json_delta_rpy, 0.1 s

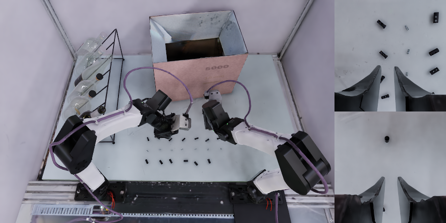R 302 -144 66, 74 9 -67, 16 -99 4, 19. L 223 32 79, -1 -56 -83, -100 5 -2, 19. Camera -183 9 954, 51 3 -86, 2 -100 -3

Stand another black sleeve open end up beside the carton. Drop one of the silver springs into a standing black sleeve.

{"right": {"position": {"x": -8.0, "y": -0.4, "z": -1.2}, "rotation": {"roll": 0.1, "pitch": 3.1, "yaw": -2.5}, "grip": 0.23}, "left": {"position": {"x": -7.7, "y": 1.3, "z": -1.2}, "rotation": {"roll": 2.5, "pitch": -0.6, "yaw": -3.1}}}
